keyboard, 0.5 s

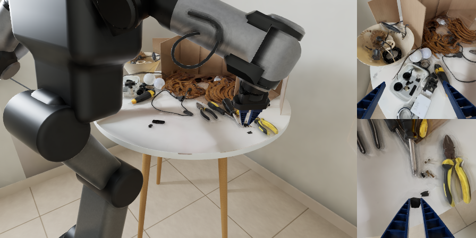R 239 475 819, -4 97 25, 99 1 11, 18. L -282 333 1175, 66 59 47, 60 -3 -80, 101. Camera 525, 0 49 87, 100 0 0

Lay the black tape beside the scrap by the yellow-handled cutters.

R> d7 f1 s7 e1 l1 x18
